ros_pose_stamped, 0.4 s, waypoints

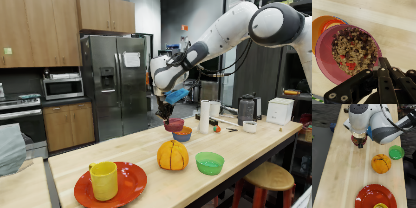R 651 65 135, 4 -19 -98, -19 96 -20, 2. Camera -49 645 463, 78 -57 -24, -59 -81 -2
pose: {position: {x: 0.6510, y: 0.0654, z: 0.1352}, orientation: {x: -0.098, y: 0.990, z: -0.098, w: 0.009}}
gripper: {position: 0.0016}

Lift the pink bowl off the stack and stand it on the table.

pose: {position: {x: 0.6455, y: 0.1515, z: 0.1208}, orientation: {x: -0.086, y: 0.991, z: -0.104, w: 0.008}}
gripper: {position: 0.0000}
